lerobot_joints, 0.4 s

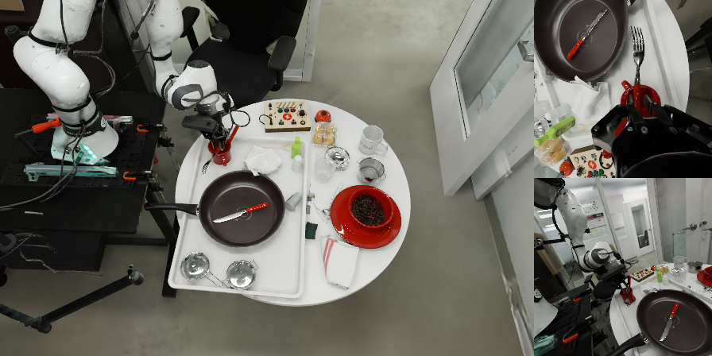R joints 48 43 -26 -145 -10 183 -28, 402 75 96, 11 -28 -96, -90 37 -21, 29. Camera 593 -792 1284, 0 52 -85, 100 0 0
{"j1.pos": 47.6, "j2.pos": 43.3, "j3.pos": -26.1, "j4.pos": -145.3, "j5.pos": -10.2, "j6.pos": 183.4, "j7.pos": -27.6, "grip.pos": 32}

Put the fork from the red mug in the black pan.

{"j1.pos": 45.9, "j2.pos": 45.3, "j3.pos": -25.1, "j4.pos": -143.7, "j5.pos": -9.9, "j6.pos": 184.1, "j7.pos": -27.2, "grip.pos": 0}
